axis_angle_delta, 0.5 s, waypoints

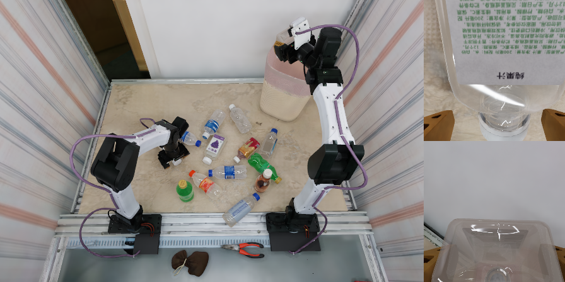R 536 -258 443, 91 39 -13, 41 -84 35, 62. L 263 166 31, -1 2 -100, 58 -82 -2, 67. Camera -166 0 962, 49 0 -87, -1 -100 -1

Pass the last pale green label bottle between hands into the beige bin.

right position: 4.6 -3.8 -5.7; rotation: 0.50 0.76 -0.41 20.8; gripper: 5.7
left position: 0.6 -0.4 -0.8; rotation: -0.56 -0.58 -0.59 1.7; gripper: 5.3
